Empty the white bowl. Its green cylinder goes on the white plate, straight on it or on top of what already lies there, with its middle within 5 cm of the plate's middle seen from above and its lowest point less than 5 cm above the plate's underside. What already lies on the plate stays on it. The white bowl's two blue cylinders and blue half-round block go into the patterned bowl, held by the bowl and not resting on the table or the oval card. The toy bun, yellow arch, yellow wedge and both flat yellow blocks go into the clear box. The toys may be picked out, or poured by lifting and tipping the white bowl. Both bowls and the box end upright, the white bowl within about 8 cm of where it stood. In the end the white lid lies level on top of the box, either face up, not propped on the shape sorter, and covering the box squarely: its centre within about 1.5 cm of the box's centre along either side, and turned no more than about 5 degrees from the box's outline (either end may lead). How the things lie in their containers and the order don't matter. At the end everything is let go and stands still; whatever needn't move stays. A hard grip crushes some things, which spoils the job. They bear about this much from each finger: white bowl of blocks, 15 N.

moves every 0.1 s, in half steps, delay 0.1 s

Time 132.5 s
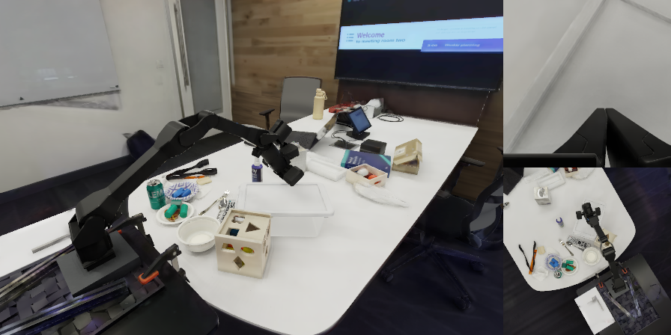C526 R532617457552580530547503412000

R411518526499522523500
R399518524499526525500
R387518521497528524500
R383516513493530523500
R385510507490530518500
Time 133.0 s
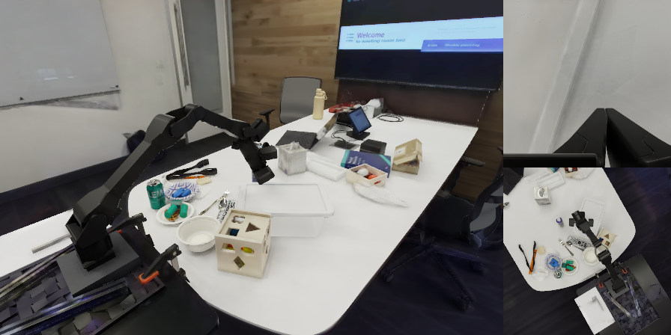C526 R508621463540590518526508404000

R389508500489530516500
R397504494490528512500
R409502490491526508500
R426500488493522504500
R448498491493516502500
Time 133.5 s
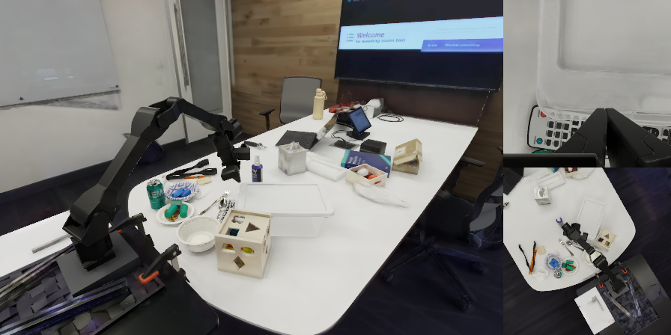C526 R482621462533594502502501400000

R471500493496510501500
R489500497
hold
hold
hold
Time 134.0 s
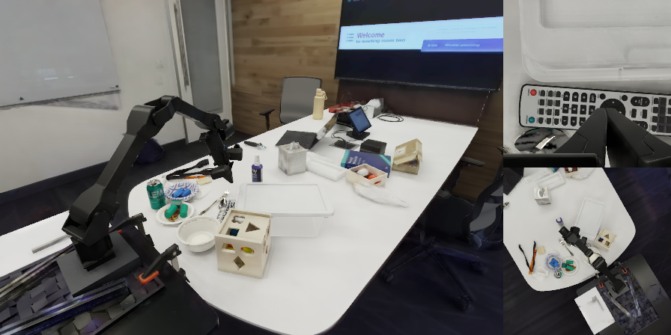C526 R477621461533594497496498400000

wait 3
R500510500
R501524498
R501530498
R500530500
R502530501
R502528501
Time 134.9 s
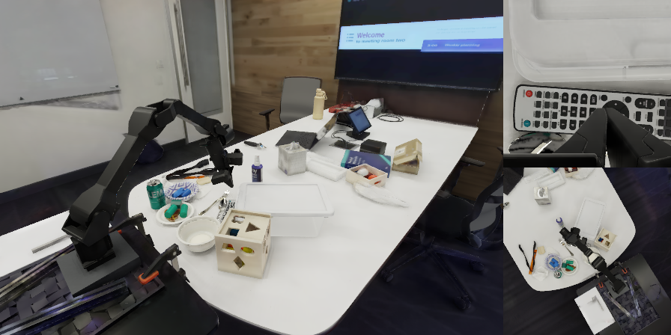C526 R477627461533594497496498400000

R504524499
R504522499
R504520499
R508516500
R513510500
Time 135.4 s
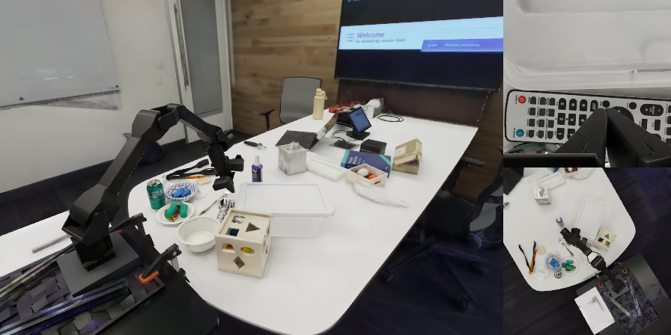C526 R478633461533594497495498400000

R511506499
R509502498
R511500499
R512500502
R510500501
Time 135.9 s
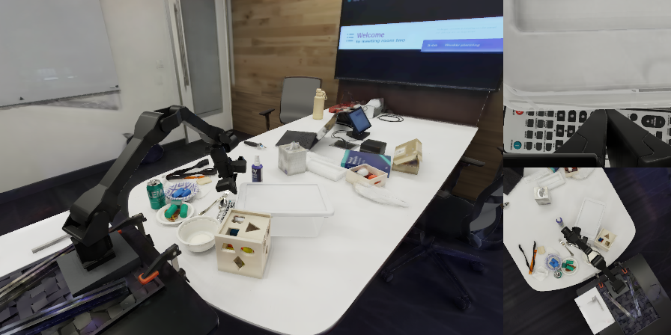C526 R481634461533594497495498400000

R506498502
R506500502
R508498500
R511500499
R508500500
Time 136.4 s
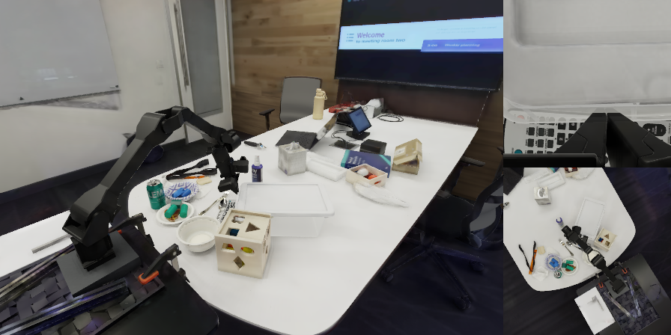C526 R483634461533594497495498400000

R506500500
R508500500
R511500499
R511498499
R509500498
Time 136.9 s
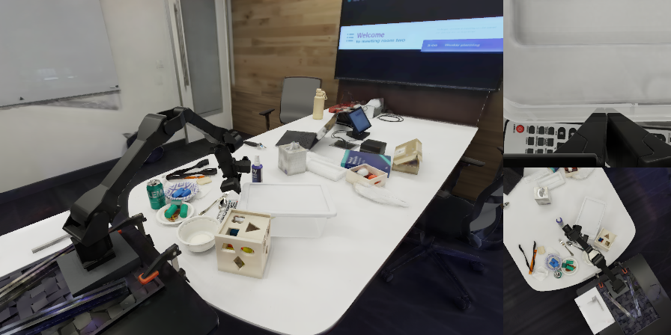C526 R485634460533594497495498400000

R510498501
R511500499
R506500500
hold
hold
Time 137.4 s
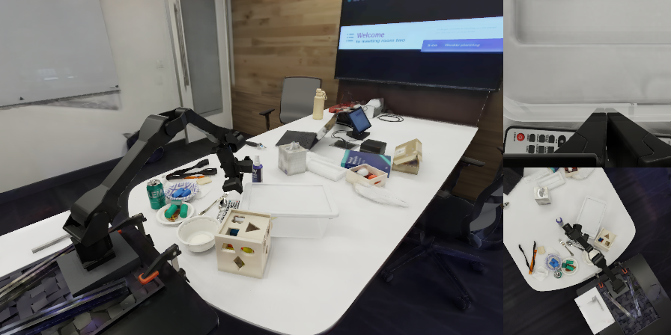C526 R486633460533594497495498400000

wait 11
R487496500
R477490501
R477492501
R475466493500500500520
R466442480499500502520
R461426476500500500540
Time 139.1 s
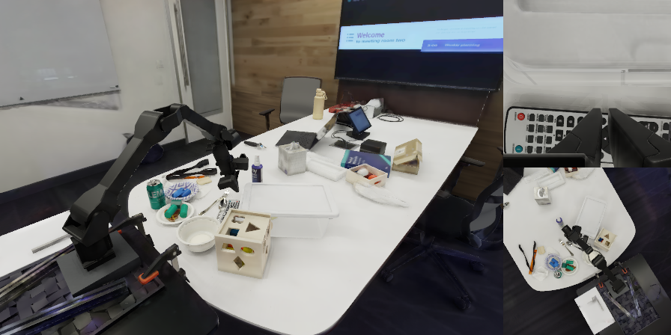C526 R481629459533595497496498400014

R459428475500500500540
R457430475500500500540
R457430475500500500532
R459430475500500500514
R459428475500500500507
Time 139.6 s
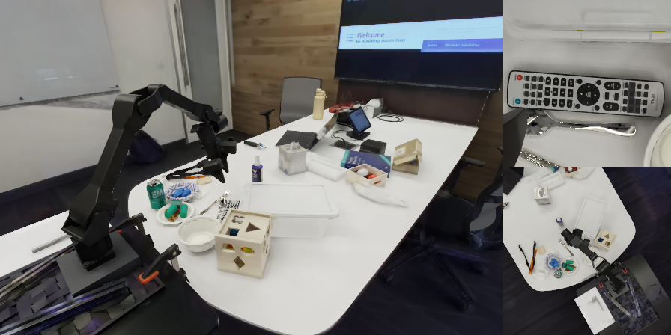C526 R471610454533594497496499400084

R475456486
R491486495
hold
hold
hold
